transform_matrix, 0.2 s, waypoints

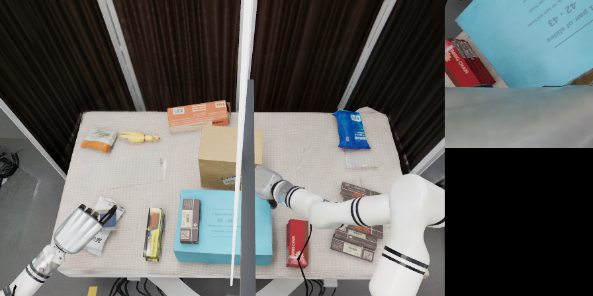R 382 -75 169, -22 1 -98, 60 79 -13, 66, tips -21 81 131, -34 135 145, -31 76 88, -43 78 70, -59 76 60. L 300 362 207, 56 -34 -76, 43 -66 61, 87, tips 2 72 139, 15 144 149, 19 75 87, 34 77 76, 49 78 63. Camera -33 17 1200, 49 2 -87, 3 -100 -1
right matrix: -0.765 0.605 -0.220 0.382 0.619 0.786 0.006 -0.075 0.176 -0.131 -0.976 0.169; gripper: 0.066; thumb: -0.021 0.081 0.131; index: -0.034 0.135 0.145; middle: -0.031 0.076 0.088; ring: -0.043 0.078 0.070; little: -0.059 0.076 0.060
left matrix: 0.709 0.428 0.560 0.300 0.668 -0.664 -0.337 0.362 0.228 0.613 -0.756 0.207; gripper: 0.087; thumb: 0.002 0.072 0.139; index: 0.015 0.144 0.149; middle: 0.019 0.075 0.087; ring: 0.034 0.077 0.076; little: 0.049 0.078 0.063

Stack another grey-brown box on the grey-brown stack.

right matrix: -0.695 0.682 -0.227 0.393 0.698 0.716 0.013 -0.111 0.172 -0.149 -0.974 0.168; gripper: 0.073
left matrix: 0.709 0.428 0.560 0.300 0.668 -0.664 -0.337 0.362 0.228 0.613 -0.756 0.206; gripper: 0.090; thumb: 0.002 0.073 0.139
